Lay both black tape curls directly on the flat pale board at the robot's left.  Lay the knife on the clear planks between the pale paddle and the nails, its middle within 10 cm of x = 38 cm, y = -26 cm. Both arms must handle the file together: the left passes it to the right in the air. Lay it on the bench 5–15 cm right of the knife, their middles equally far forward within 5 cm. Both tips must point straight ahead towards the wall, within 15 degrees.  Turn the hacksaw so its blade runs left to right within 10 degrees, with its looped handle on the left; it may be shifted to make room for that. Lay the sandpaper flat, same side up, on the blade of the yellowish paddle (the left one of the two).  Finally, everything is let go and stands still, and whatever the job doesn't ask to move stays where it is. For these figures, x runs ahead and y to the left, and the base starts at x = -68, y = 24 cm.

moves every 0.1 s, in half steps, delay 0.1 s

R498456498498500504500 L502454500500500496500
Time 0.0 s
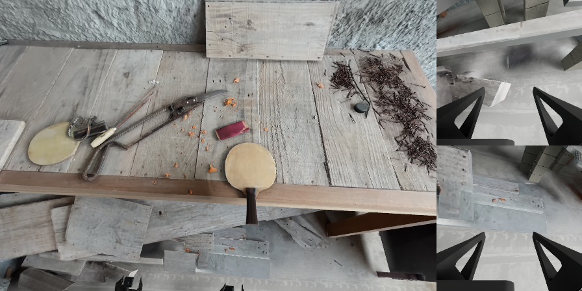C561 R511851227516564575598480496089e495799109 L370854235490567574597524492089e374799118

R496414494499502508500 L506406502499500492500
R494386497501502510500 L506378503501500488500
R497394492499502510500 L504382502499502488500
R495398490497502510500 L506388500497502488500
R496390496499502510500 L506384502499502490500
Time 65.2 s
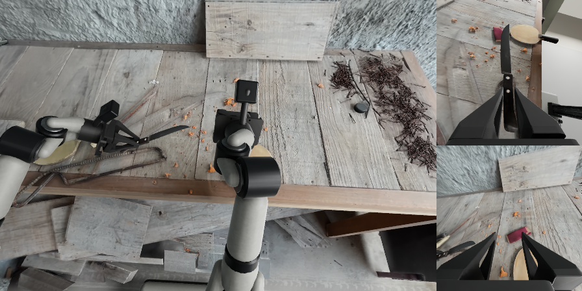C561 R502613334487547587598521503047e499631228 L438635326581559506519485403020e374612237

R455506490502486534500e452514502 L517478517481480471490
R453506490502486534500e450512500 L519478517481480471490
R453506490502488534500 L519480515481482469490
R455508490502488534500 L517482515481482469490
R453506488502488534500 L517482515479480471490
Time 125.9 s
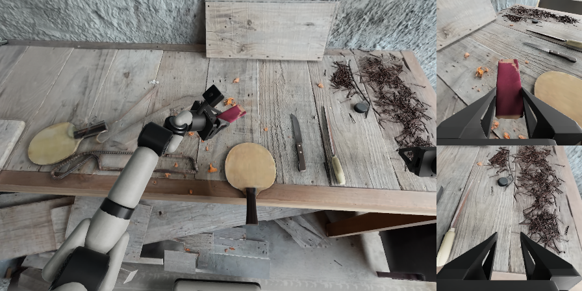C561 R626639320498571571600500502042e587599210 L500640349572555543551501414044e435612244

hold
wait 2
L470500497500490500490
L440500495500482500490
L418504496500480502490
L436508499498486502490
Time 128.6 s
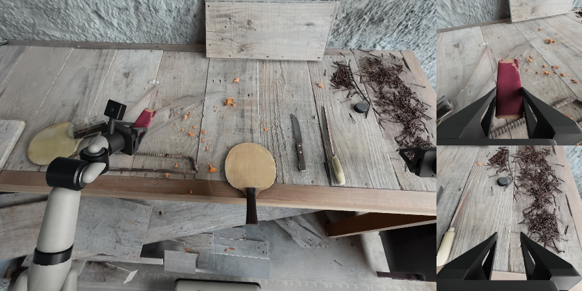C561 R627639319499571571600500502042e587599210 L432641343533554578592500461044e410629224

L450504492498486500490
L438498493500484500490
L420496494502480500490
L448500494500486500490
L448502494498486500490
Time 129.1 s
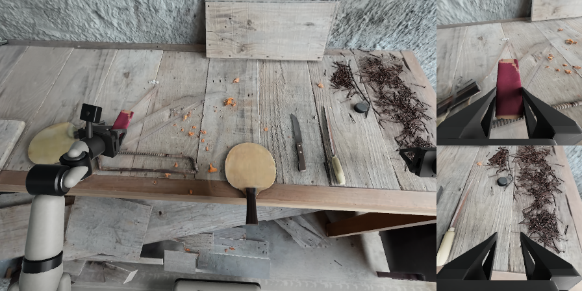C561 R627639319499571571600500502042e587599210 L417641341521554581597500474044e409631221

L438498495500482500490
L420498494500478500490
L446504494500486498490
L446506494500486498490
L434502493500482500490
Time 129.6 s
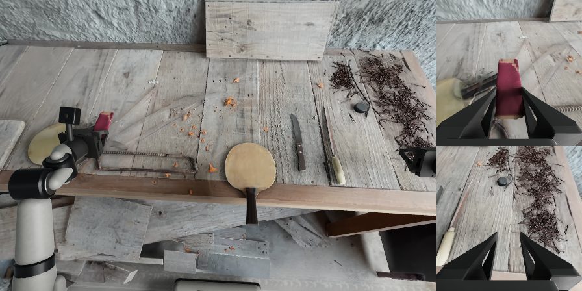C561 R627639319499571571600500502042e587599210 L403641340511554583599500487044e408632220

L418502492500478500490
L446502497500486500490
L444502495500486500490
L434500495500482500490
L416498492500478500490
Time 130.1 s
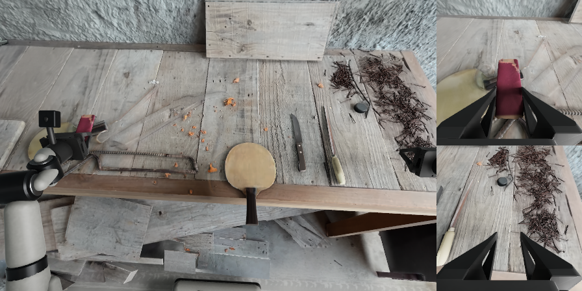C561 R627639319499571571600500502042e587599210 L388643338500555583600500501044e407632219

L444500497500484500490
L446492499502486502490
L434492499502482502490
L418494494502478502490
L446492499502486500490
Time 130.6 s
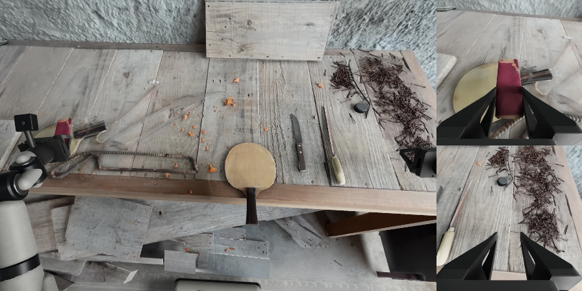C561 R627639319499571571600500502042e587599210 L371644336487556582599500516044e407630220

L458502500502488500490
L456512500502488500490
L454518496500488500490
L472510497500492500490
L486508503
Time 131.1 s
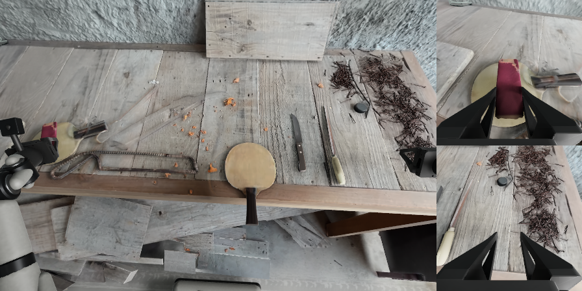C561 R627639319499571571600500502042e587599210 L361647335479556580597500525044e407629222

L494512504
L496520502
L498518502
L500518500
L502516500
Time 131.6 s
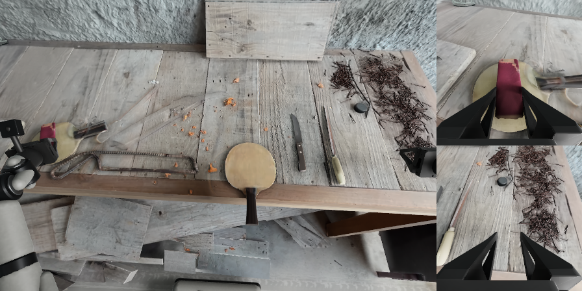C561 R627639319499571571600500502042e587599210 L359649335478555580596500527044e407629222

L502516502
L500516502
L500514502
L502510500500500500518
L502504502500500500518
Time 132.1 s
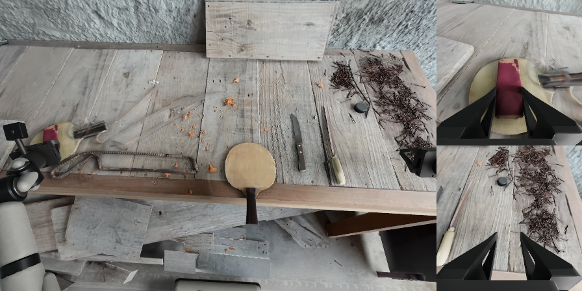C561 R627639319499571571600500502042e587599210 L359652335478555580596500527045e408630222

L502502502500500500515
hold
hold
hold
hold
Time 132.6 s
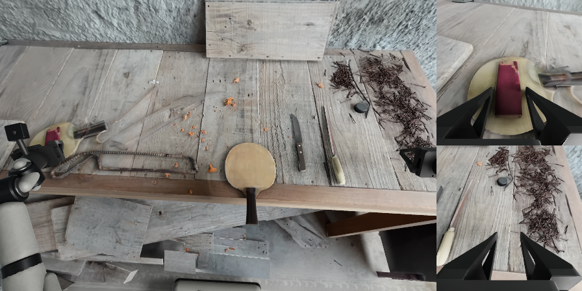C561 R627639319499571571600500502042e587599210 L359653335478555580596500527061e408630222

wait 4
L503456484
L506412466
L508380460
L504380458
L503430474
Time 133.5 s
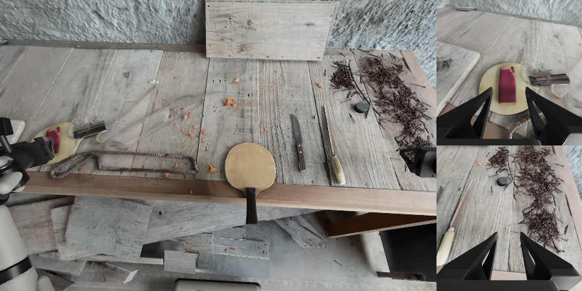C561 R627639319499571571600500502042e587599210 L362638329478555580596499527061e407630220

L502474492
hold
hold
hold
hold
hold
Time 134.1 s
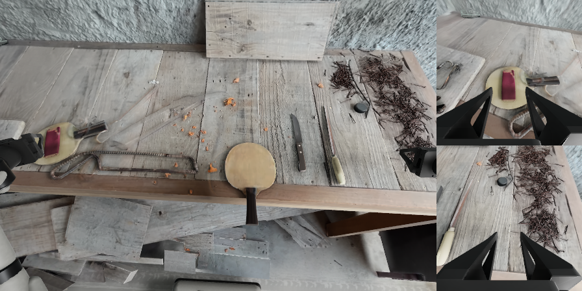C561 R627639319499571571600500502042e587599210 L362631328478555581596500527061e406629220

hold
hold
hold
hold
hold
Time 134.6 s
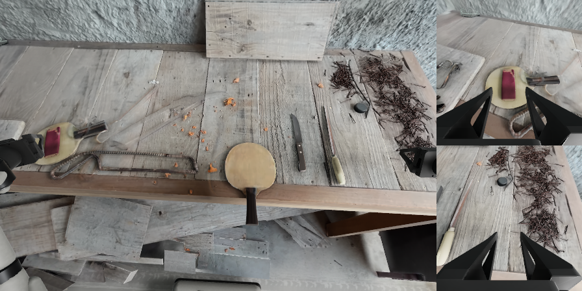C561 R627639319499571571600500502042e587599210 L362631327478555581596499527061e406629219

hold
hold
hold
hold
hold
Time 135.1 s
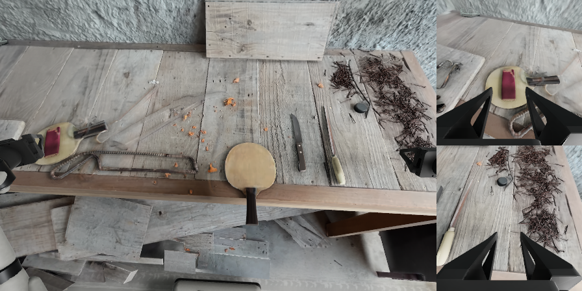C561 R627639319499571571600500502042e587599210 L362631327478555581596500527061e406629219

hold
hold
hold
hold
hold
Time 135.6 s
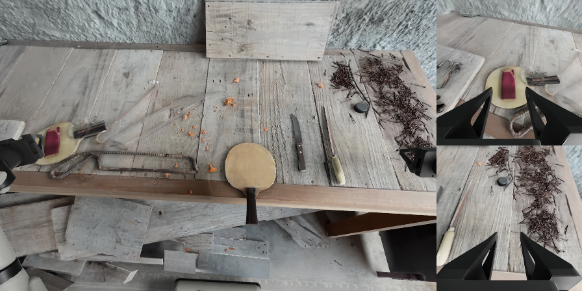C561 R627639319499571571600500502042e587599210 L362631327478555581596500527061e406629219

done
